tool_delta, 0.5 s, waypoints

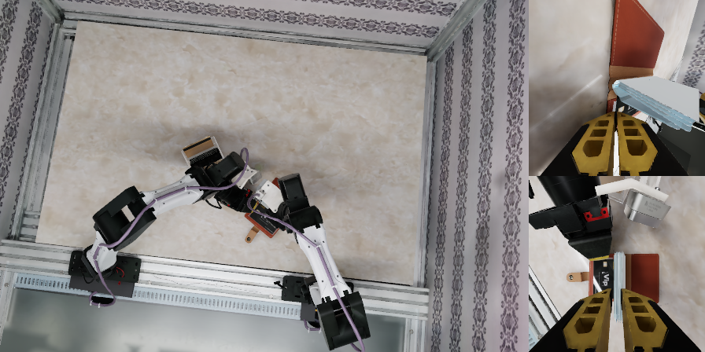R 26 1368 157, -35 91 21, 62 6 78, 10. L -40 1435 165, 62 71 -34, 62 -70 -35, 0. Camera 1451, 0 98 18, 100 0 0

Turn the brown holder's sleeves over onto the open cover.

R497501503500499500501 L496494501502499498500
